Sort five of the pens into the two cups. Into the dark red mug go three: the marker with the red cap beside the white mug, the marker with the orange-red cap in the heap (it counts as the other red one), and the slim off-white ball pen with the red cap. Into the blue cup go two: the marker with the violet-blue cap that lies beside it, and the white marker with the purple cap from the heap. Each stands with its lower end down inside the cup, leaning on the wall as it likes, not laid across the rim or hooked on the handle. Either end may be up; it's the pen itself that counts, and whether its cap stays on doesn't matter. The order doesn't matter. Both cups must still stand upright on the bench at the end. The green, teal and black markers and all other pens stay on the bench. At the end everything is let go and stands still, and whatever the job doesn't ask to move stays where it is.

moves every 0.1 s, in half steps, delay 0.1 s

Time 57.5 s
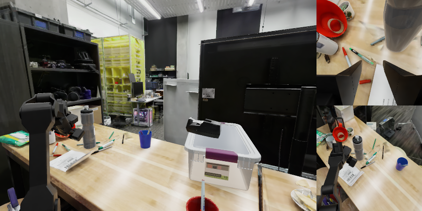C511 R366587455482575564595529493040

R406546493508448467500
R417542491509454471500
R430536488508462475500
R449528490506472481500
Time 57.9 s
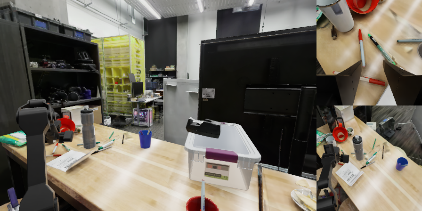C511 R347596453476576560595508529040

R470516495504484489500
R490506499501494496500
hold
hold
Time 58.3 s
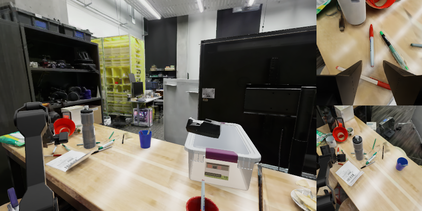C511 R342599452475577559592501539040

hold
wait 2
R496510505500498500490
R494518513500498500490
R493526517
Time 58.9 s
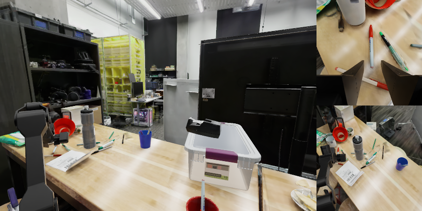C511 R342600453474577559592501539030

R493524517
R495514509
R495514509
R493518515
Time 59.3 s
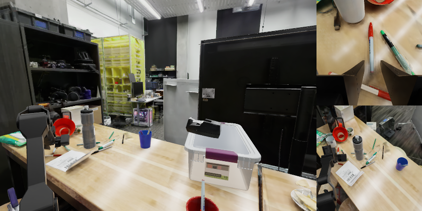C511 R341604456474577559592501539030

R493526517
R493522515
R497510510
R499504504
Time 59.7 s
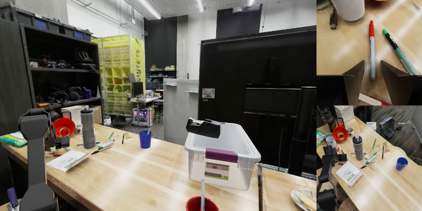C511 R340608458474577559592501539030

R500500500500498500470
R500500500500498500470
R500502500500498500485
R502502501500500500494
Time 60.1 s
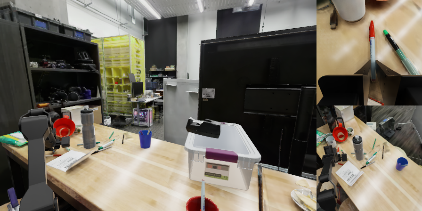C511 R339608459474577558592501540007

R501500498500500500494
R500500500500500500494
R502490492
R504482487
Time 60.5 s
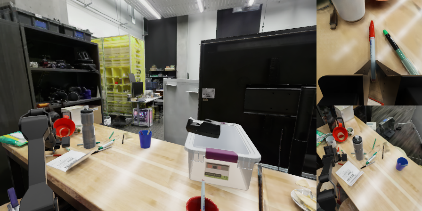C511 R340608458474577559592501540007

R509476484
R507474483
R507474483
R505474483
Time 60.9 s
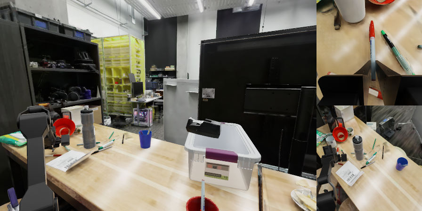C511 R341604456473577558592501540007

R507476483
R506480487
R504488493
R503496499
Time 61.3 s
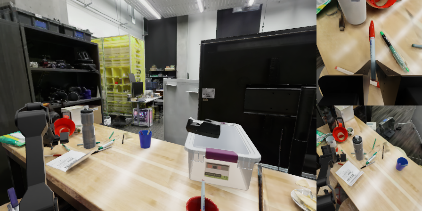C511 R342599453473577558592502540007

hold
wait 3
R508494501501500498494
R523482499502498492494
R552464495505496485494
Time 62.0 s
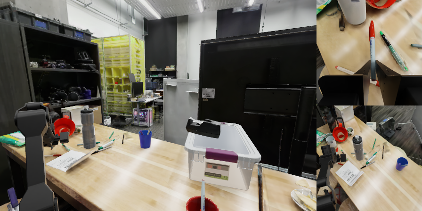C511 R343599452474577558592501540007

R579446489505494477494
R602432482507492471494
R620424471507490464494
R635422457506488460494
